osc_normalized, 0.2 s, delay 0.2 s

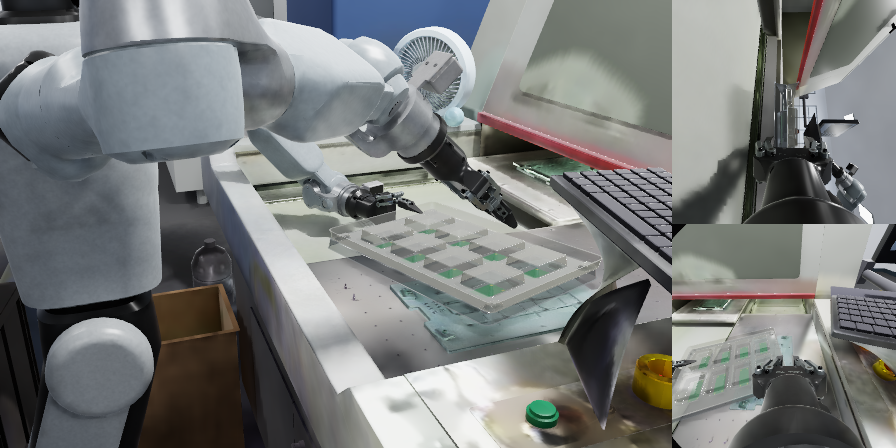R 545 -255 235, 73 2 -68, 2 -100 -1, 22. L 588 93 81, 30 -95 1, -1 1 100, 69. Camera 67 -944 555, 30 88 -37, 95 -33 -1

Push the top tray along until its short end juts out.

[0.158, -0.007, -0.095, -0.004, 0.006, -0.042, 0.96, -0.052, 0.041, -0.001, 0.000, 0.007, -0.013, -0.39]
